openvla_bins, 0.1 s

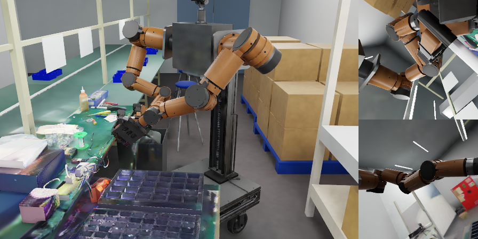R -229 2 1809, 21 -13 -97, 2 -99 13, 8, tips -98 -83 140, -88 -102 140, -51 -98 131, -38 -91 42, -19 -109 34. L -333 -4 1800, -18 -64 75, -21 77 61, 10, tips -100 82 141, -86 100 140, -54 104 133, -37 91 42, -18 109 35. Base. Camera 766, 0 -94 -34

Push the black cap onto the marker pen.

127 128 128 128 128 128 11 128 128 128 128 128 128 128 128 128 128 128 128 128 128 128 128 128 128 128 128 128 15 128 128 128 128 128 128 128 128 128 128 128 128 128 128 128 128 128 128
